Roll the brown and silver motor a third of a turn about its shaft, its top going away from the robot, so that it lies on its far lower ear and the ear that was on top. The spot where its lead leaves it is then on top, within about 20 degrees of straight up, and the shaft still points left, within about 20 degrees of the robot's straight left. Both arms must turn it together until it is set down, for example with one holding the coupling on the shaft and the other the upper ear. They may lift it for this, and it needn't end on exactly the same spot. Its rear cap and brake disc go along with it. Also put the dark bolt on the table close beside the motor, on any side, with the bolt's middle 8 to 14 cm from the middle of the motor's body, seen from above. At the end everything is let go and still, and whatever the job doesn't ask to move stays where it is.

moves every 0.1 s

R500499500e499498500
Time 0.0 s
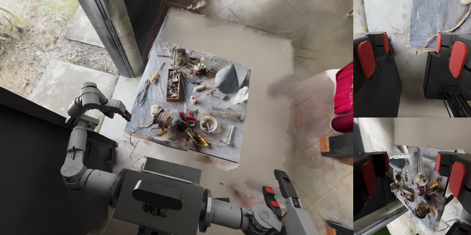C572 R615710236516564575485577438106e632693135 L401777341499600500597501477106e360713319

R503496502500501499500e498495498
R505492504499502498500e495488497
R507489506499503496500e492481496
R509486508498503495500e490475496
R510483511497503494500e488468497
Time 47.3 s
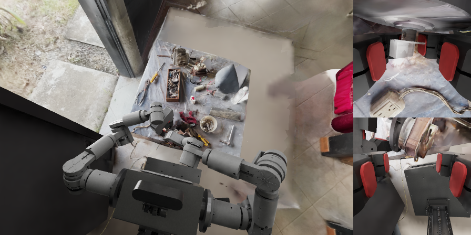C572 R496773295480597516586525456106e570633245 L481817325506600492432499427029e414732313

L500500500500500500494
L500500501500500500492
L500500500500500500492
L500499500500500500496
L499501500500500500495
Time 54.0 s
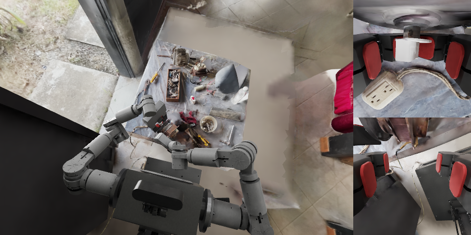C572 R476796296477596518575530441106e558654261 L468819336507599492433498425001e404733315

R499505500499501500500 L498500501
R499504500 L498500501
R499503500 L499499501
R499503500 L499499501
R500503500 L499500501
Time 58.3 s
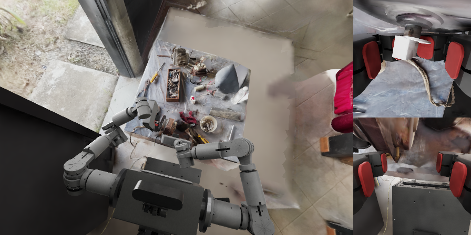C572 R491810309488595528596518480106e566671272 L462819339508600497478499403001e400740312

R511498512504493495500 L500500499500491499500
R511498511504493495500 L501500498500490499500
R510498511503492495500 L501500498500490500500
R510498512503492495500 L501500498499490500500
R509498512503492495500 L501500499499490500500
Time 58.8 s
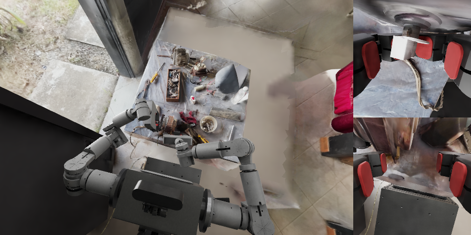C572 R496809314492594532599510496106e566671272 L462819339509600499495499400001e400742310

R509498512504491495500e504505503 L501500499500490500500
R508499511503492496500e504506503 L501500499500491500500
R507498512503493496500 L501500499500492500500
R506498511503494496500 L501500498500492500500
R504499507502496497500 L501500498500495500500
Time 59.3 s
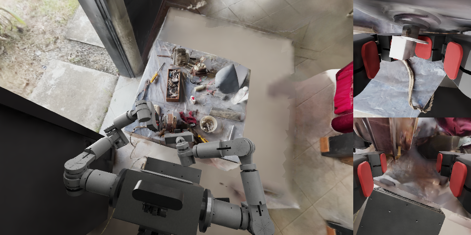C572 R499808319494593536600503509106e567672272 L462819339508600501510500401001e401744309

R500500500500500500500 L500500500500500500500
R500500500500500500500 L500500500500500500500
R501501499
R499501497
hold
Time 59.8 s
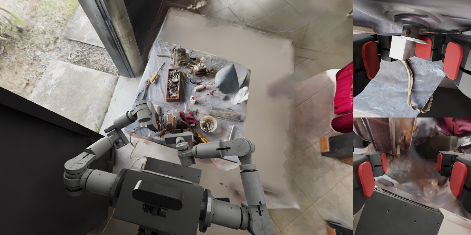C572 R500808319494593536600502509106e567672272 L462819339508600501511500401001e402744309

hold
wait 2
R498498495
R498497490
R499497493
R498498494500500501500
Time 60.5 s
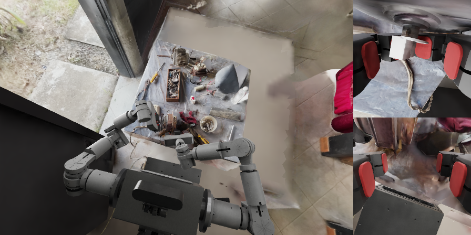C572 R499808316495593536600502510106e566671272 L462819339508600501511500401001e402744309

R496499492e505504503 L500500499
R496499491500501502500e505505503 L500500499500501499500
R498499494
R497499496 L501500498
R495500496499500501500 L500500497500501500500
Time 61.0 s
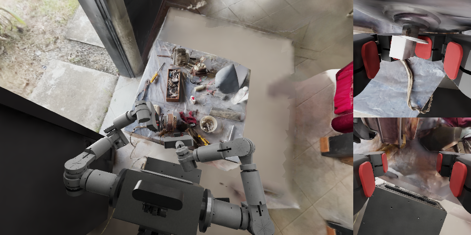C572 R498807313493593536600504508106e567672272 L462819338509600501511500401001e401744309

R494500496 L500499498e496496504
R495501496 L500499498500502500500e496496504
R496501497500501501500 L501499497
R496500497e503506503 L500500498
R498500499e504506503
